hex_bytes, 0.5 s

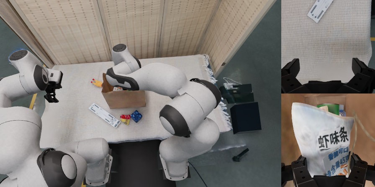R -115 896 548, -1 100 -3, 6 -3 -100, 61. L -481 791 421, 0 100 0, 4 0 -100, 85. Camera 1132, -1 88 47, 100 1 0

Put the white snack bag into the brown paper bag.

7FB8058DB7FF80A803473800800800800800800002
